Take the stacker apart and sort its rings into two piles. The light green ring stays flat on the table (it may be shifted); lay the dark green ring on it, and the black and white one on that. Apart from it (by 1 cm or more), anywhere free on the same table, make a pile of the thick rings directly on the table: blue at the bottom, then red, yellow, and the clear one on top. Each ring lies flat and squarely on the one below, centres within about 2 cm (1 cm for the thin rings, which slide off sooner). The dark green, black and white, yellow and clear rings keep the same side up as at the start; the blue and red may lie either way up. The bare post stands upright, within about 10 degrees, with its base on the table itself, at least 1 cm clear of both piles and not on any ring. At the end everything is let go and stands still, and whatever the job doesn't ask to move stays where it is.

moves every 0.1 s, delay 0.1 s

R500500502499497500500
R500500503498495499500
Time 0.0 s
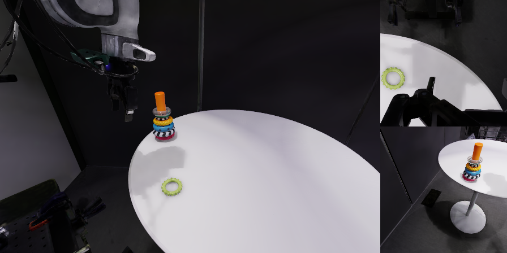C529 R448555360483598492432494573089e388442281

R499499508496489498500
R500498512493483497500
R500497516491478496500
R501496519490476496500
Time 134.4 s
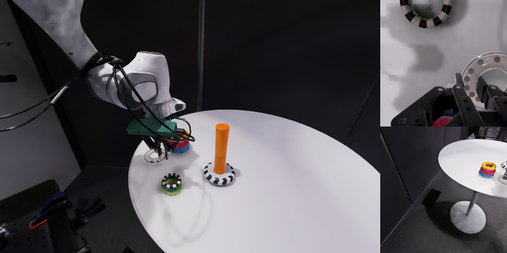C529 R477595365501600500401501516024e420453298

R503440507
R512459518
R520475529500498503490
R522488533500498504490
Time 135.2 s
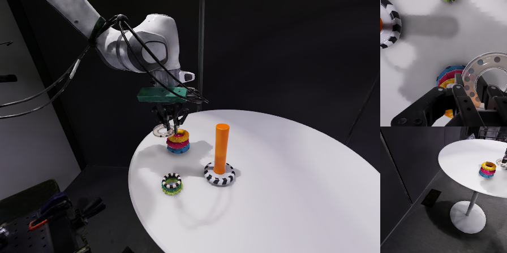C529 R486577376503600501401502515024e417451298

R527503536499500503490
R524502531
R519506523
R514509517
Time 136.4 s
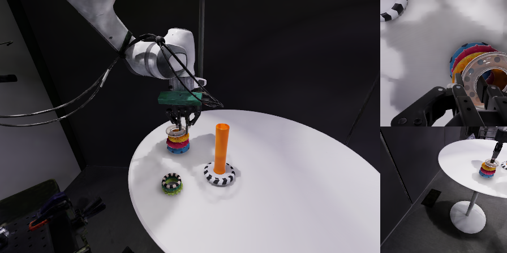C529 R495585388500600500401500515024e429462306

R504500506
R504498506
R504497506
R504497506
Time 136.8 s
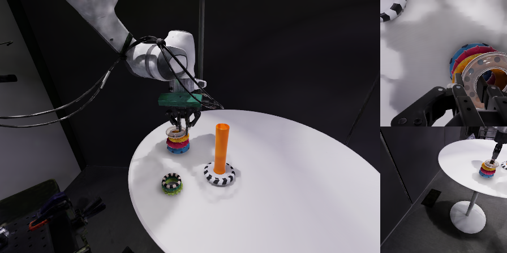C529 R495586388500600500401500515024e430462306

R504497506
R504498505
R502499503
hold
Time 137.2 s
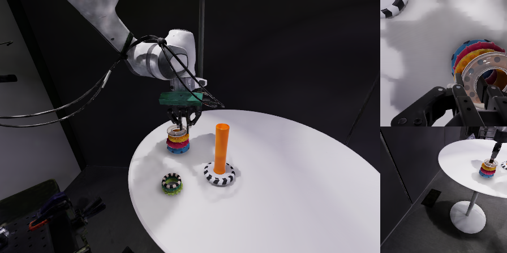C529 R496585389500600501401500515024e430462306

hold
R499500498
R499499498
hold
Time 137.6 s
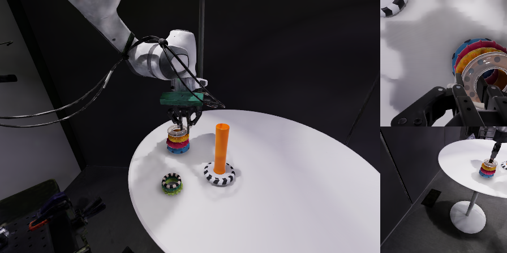C529 R496585389500600500401500515024e431463307

hold
hold
hold
R499500500500500500523
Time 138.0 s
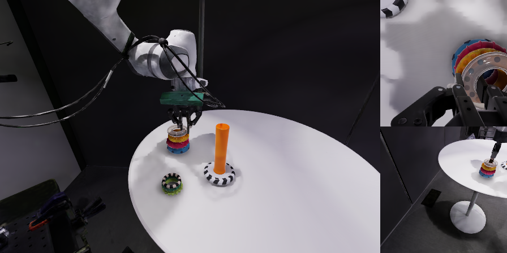C529 R496585389500600500401500515024e431463307

R499499500500500500523
R499499500500500500523
R500500499500500500515
R500500499500500500506
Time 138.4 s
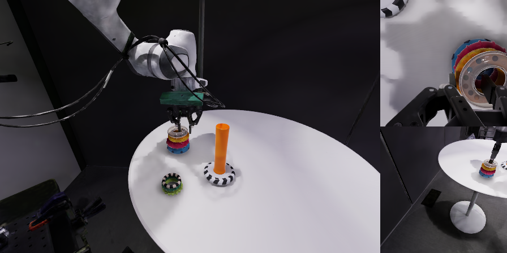C529 R496585389500600500401500515044e430463307

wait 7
R499492500
R499484500
R499467500
R499451500
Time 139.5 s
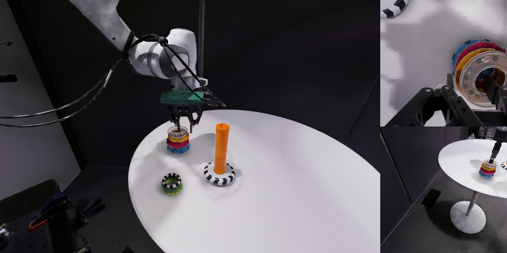C529 R496584389500600499401500515047e430462306

R497444501
R495443502
R494455502
R494468502501498502500
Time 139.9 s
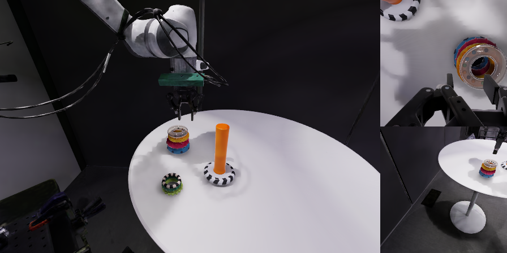C529 R497569389502600498401502517047e425458304

R495483502501498502500
R495493503502498502500
R495499504502498502500
R495500504502498502500
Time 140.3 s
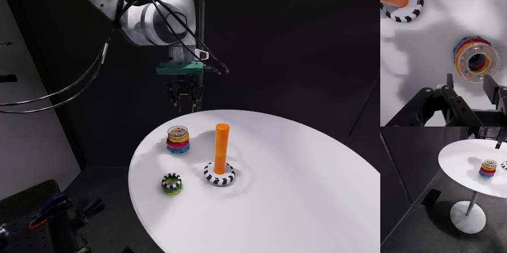C529 R497563388502600498401503517047e423456303

R495500504502498502500
R495500504502498502500
R496500503502498502500
R498500501
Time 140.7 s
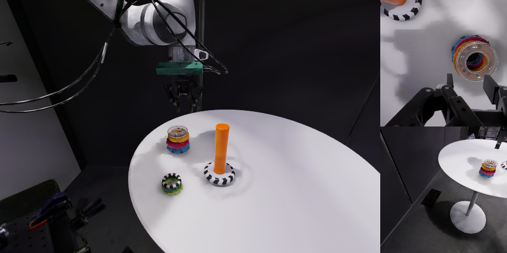C529 R496563389501600499401501516047e423456303

hold
hold
hold
hold
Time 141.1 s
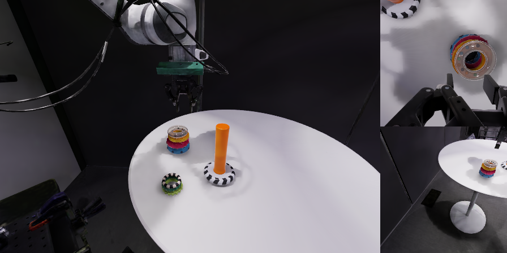C529 R496562389500600500401500515047e423456303

hold
hold
hold
hold
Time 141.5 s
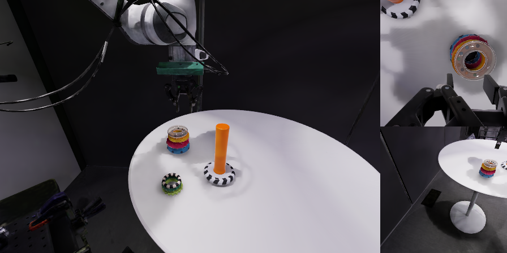C529 R496562389500600500401500515047e423456303

hold
hold
hold
hold
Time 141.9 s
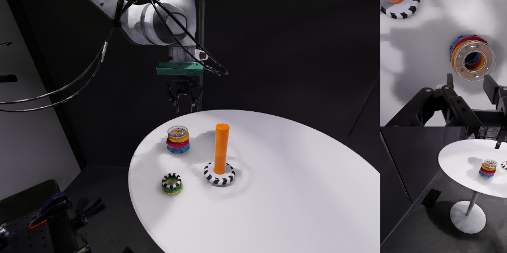C529 R496563389500600500401500515047e423456303

hold
hold
hold
hold
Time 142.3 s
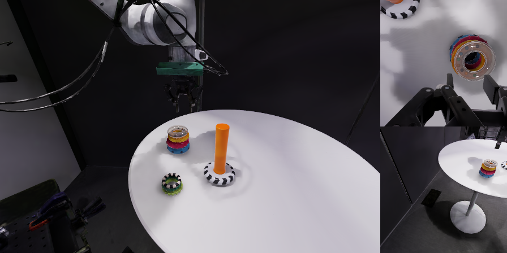C529 R496563389500600500401500515047e423456303

done
